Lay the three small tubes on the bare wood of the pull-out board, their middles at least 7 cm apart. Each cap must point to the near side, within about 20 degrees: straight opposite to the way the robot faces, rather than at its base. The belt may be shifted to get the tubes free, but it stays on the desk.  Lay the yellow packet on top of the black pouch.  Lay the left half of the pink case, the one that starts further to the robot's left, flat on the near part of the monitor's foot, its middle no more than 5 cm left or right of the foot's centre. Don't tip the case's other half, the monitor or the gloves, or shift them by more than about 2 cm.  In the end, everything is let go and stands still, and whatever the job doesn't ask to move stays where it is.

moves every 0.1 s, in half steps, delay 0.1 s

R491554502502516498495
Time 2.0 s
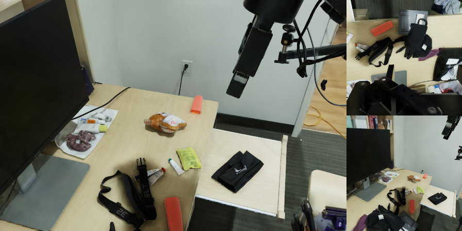C540 R525574355471595488474480406087e647522303

R482608506505534497495
R474654508509548496492
R473678510511556494500
R475684511513558495491
R477682513515558495500
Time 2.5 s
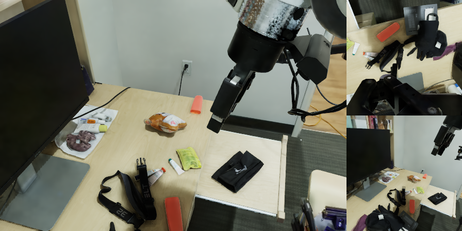C540 R520599356472596498450484415077e641520301

R476678515515560497492
R474676515515560497500
R472676516515560497491
R470678516515558495500
R468682515515556495494
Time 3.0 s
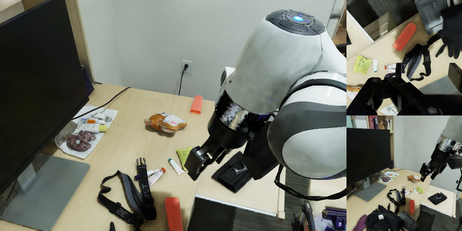C540 R516632357476595519422493438064e620513299

R462686512513556497500
R453686508510558500500e222522551
R439686507510562502500e210562516
R423678507511568505500e219592483
R413686505516576503500e220618459
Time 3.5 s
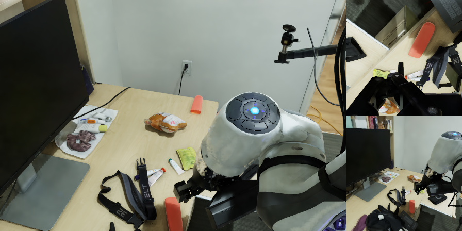C540 R512652361484593533410500457063e589512300

R429676499514570501500e250612463
R448672493509562498500e277606471
R470666489505554495500e305596483
R487654487501546494500e333584494
R495632487501536494500e366570503
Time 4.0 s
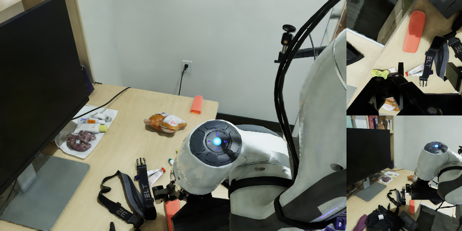C540 R503662362489591540403499476063e571518296

R498598491501524496500e402554507
R496558501502514498500
R490524508502506500500
R486508507
R487504505
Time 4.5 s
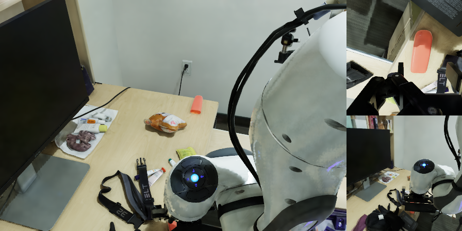C540 R504674360496591540401502485063e559524297

R489502506
R491502504
R495502503
R497502503
hold
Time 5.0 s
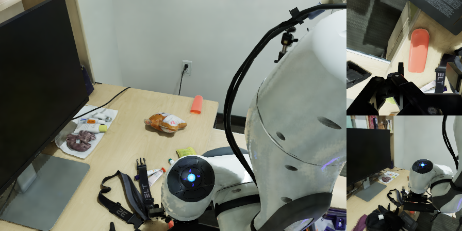C540 R503674361495591541401501486063e558525297

hold
hold
hold
hold
R496538518500502502493
R492576537500502502493
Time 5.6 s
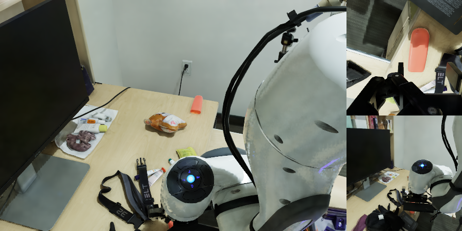C540 R503675361495591541401501486061e555528298

R492600554502502500495
R492610562
R491596551
R487576538
R486552526
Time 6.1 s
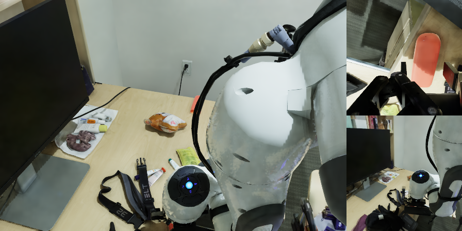C540 R503692369496591540401501486055e542539302

R484532517
R485514511
R488502508
R489496506
R491494504
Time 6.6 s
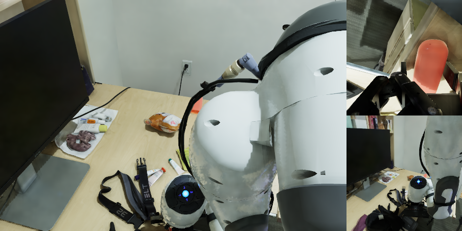C540 R502697371496591541401502486055e536545302

R491492504
R493494505
R493494503500502502460
R496494501500500500460
R498496500500500500460
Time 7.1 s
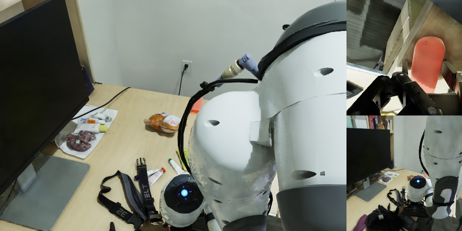C540 R501697371495591541401501487042e536545302

R500496500500498500460
R502496500500498498462
R502498498500498498462
R502498498500498500462
hold
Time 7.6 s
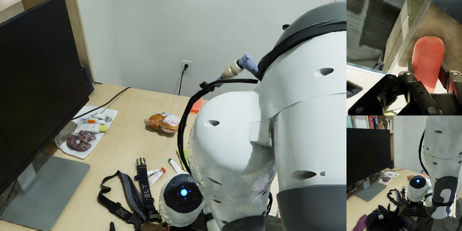C540 R501696372495591542401501487038e536545302

hold
hold
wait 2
R502498498
R502498498
hold
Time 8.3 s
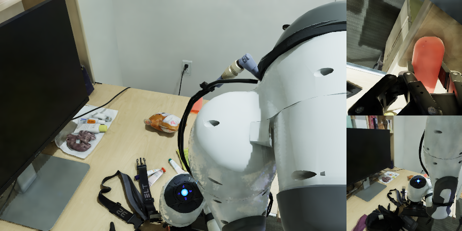C540 R501696371495591541401501486038e537545302

R502478500
R502460500
R502424500
R502398498
R507416495
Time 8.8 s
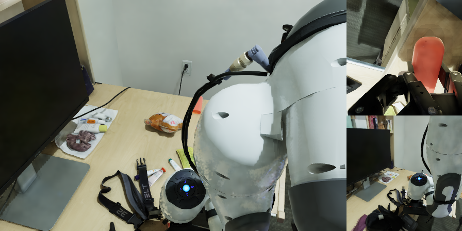C540 R500687373493590543401499486038e541540302

R510444490
R512474490497502495490
R513492497
R508496502
R505498505
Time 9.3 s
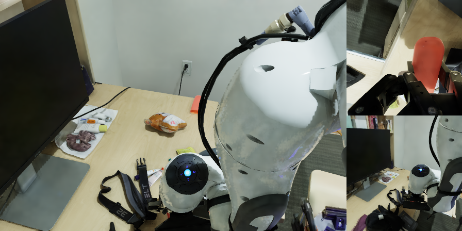C540 R501683371494591541401499487038e547533302

R503496505
R499496504
R496496501
R496498501
R494500501
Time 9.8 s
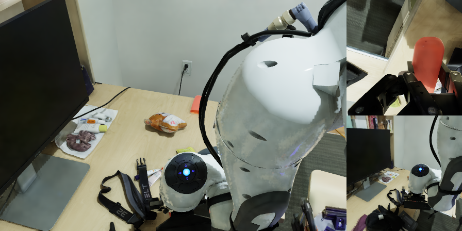C540 R502682371495591542401501486038e547533302

R496502501
R496502501
hold
hold
hold
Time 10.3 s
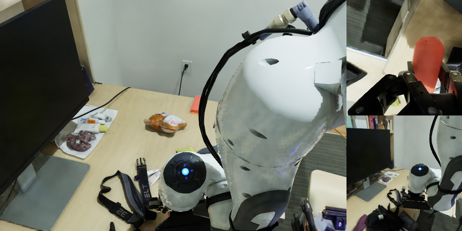C540 R501682371495591542401501487038e547533302

hold
hold
R463480510500488500490
R424456518500476500490
R381446529500466500490
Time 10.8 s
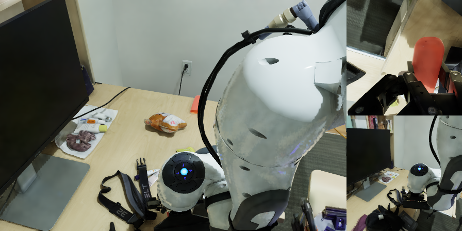C540 R497681372494590542401501483038e547532304

R354444537498462500490
R337458542496458499490
R326474547496458499490
R319486548498456498490
R315496549500456498490e445562566
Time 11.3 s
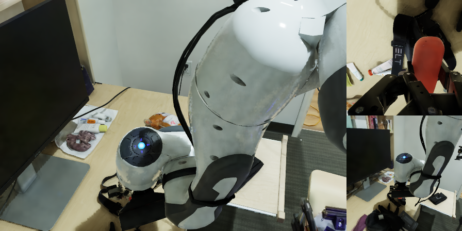C540 R469673378484591538408500461038e545534315

R313506549500456498490e435582553
R308518544500458498490
R309534540500458498490
R312542544500458500490
R328554548498458500490e428642550
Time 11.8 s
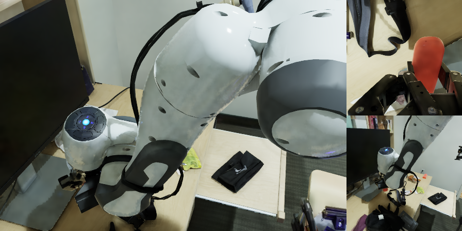C540 R436672384476591534421502439038e536546325

R340562547498458500490e431654536
R377576538500468502490
R405588530500478502490
R432588530499486504490
R448582531499492504490
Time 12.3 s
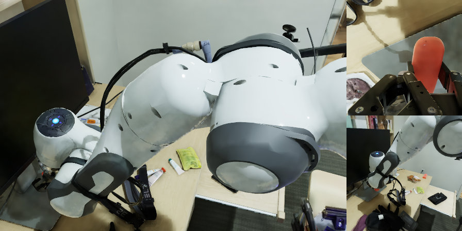C540 R418684390472592529432502427038e527566330

R456560531501494504490e479600502
R463542529502494502490e484584497
R469526522502494502490
R473514512502494502490
R477508509502494502490
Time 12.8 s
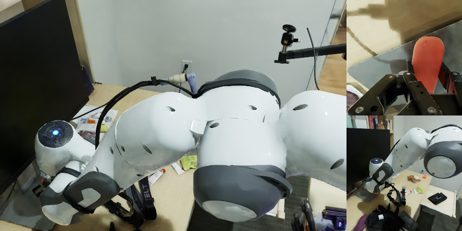C540 R414693393471592528432501427038e524579331

R485502511e496526491
R489500512e496520491
R490498510
R490498508502496502515
R494500507502498502515
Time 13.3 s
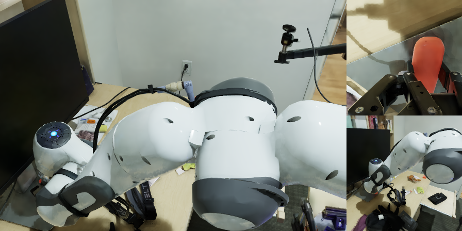C540 R413694393471591528433501426038e523582330

R496500507500498502515
R499500504500500502508
hold
hold
hold
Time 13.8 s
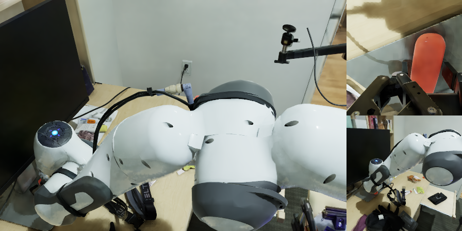C540 R412694394470591528434501425052e523582329

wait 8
R512466490
R525434481
R558408480497488495500
R589392479494474490500e534342469
R631404492489450483500e553324501
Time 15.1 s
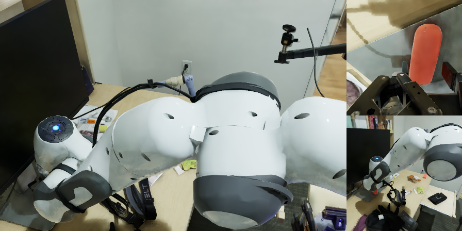C540 R415683395467591526439501421052e526571330

R662420501486432479500
R685446508488418473493
R693462506486410470493
R690470503488406471492
R684476500490404471500
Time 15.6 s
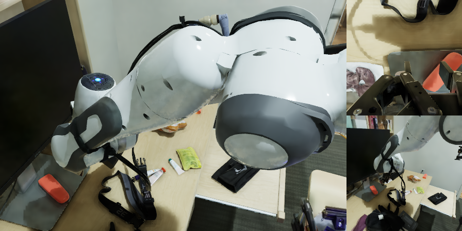C540 R442676403473596510479504402045e533553333

R680478501493406474500
R675482504495406474500
R673486506497408475500e538444488
R672490509502408474500e531452482
R651502505506408475500
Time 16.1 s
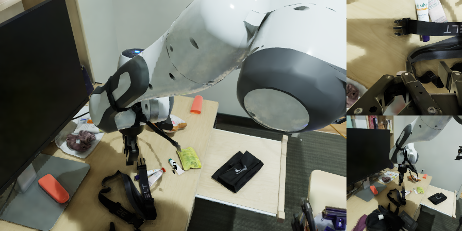C540 R474674411488599499538503407042e539543334

R628514498510406475500
R585514486506434483500e503486476
R549504484503460488500e501490476
R522496484501480494500
R510496484500490498500
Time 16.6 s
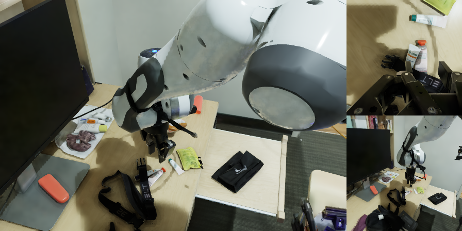C540 R488676412498600500570502429042e540541332

R509498488
R510498490
R508498492
R504496493
R502496492
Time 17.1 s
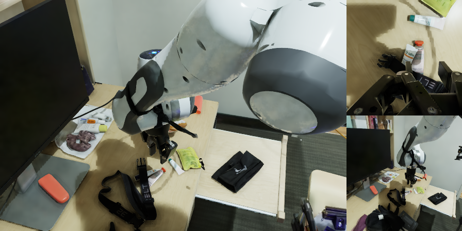C540 R490676411499600500572501430042e540541331

R499494496
R498496498
hold
hold
hold
